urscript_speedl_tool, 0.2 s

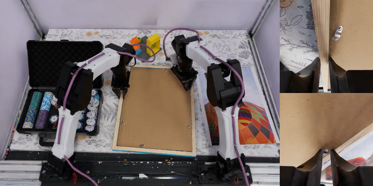R 197 892 564, 5 100 0, 86 -4 51, 16. L -103 906 527, 1 100 -4, 99 -2 -10, 15. Camera 929, -2 86 51, 100 2 0

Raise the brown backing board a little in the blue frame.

speedl(in_tool([0.000, 0.015, 0.005, -0.02, -0.03, 0.65]), a=5) # right
rq_move(225) # right
speedl(in_tool([0.000, 0.000, 0.000, 0.00, 0.00, 0.00]), a=5) # left
rq_move(255) # left
